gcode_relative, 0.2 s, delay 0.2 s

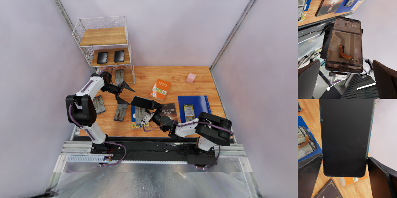R 251 19 153, 75 65 -4, 45 -47 76, 76. L 291 147 204, -4 -84 -54, 63 -44 64, 83. Camera -114 11 864, 51 2 -86, 2 -100 -1

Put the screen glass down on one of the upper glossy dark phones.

T1 G91 G1 X0.5 Y1.0 Z-2.2 A-0.4 B0.0 C0.2 S61.0
T2 G91 G1 X0.0 Y0.0 Z0.0 A0.0 B0.0 C0.0 S84.0
